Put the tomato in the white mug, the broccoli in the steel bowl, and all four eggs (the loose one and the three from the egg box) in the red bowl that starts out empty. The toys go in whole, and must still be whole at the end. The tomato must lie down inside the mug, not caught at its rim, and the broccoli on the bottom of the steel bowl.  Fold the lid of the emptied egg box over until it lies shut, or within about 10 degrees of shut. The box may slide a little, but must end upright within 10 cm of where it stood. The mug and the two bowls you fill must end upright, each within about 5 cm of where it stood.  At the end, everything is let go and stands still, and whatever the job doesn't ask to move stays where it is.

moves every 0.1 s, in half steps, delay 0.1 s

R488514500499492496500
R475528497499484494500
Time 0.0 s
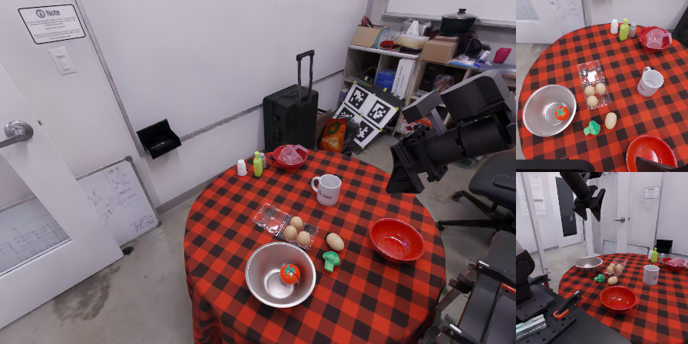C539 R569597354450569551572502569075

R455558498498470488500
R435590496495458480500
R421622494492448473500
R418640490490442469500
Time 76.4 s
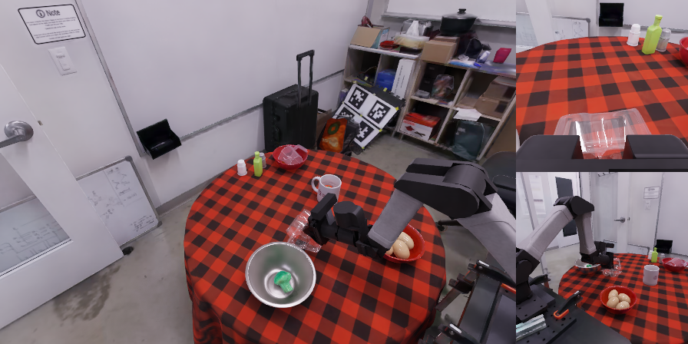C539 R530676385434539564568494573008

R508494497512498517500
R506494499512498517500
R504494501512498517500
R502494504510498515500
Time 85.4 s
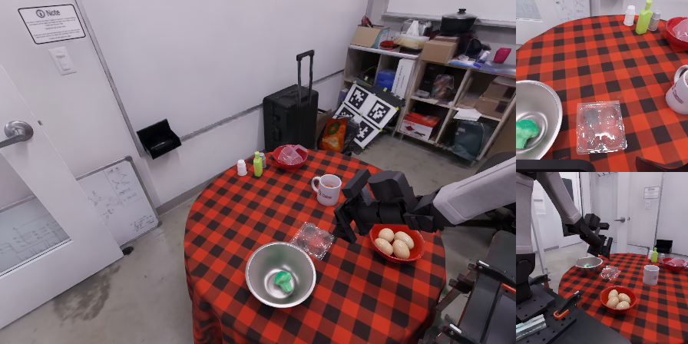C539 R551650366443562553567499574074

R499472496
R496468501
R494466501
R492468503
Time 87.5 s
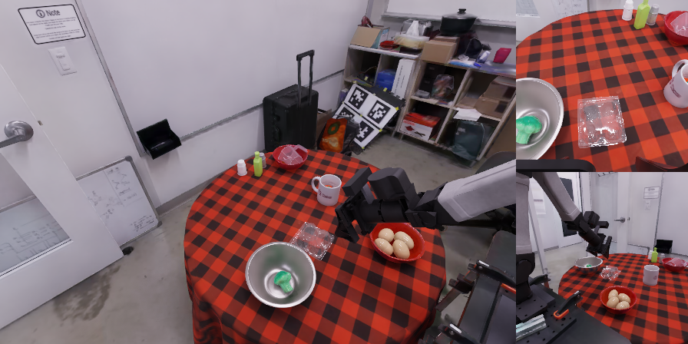C539 R552648365444564553569499573074

done
